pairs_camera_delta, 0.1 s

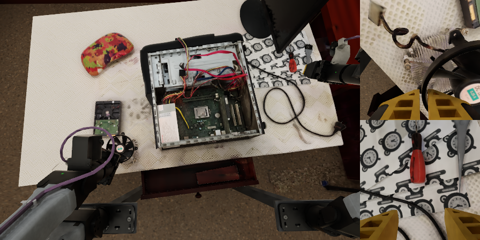R 497 -184 675, -13 -32 94, 98 13 18, 39. L -223 141 609, 2 3 100, 38 -92 2, 3. Camera 706, 0 -24 -97

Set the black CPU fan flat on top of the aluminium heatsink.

R: position x=+0 y=+0 z=+0 grip=+1 | L: position x=-2 y=-8 z=-2 rotation rx=+1.5 ry=-1.0 rz=-0.4 grip=-3
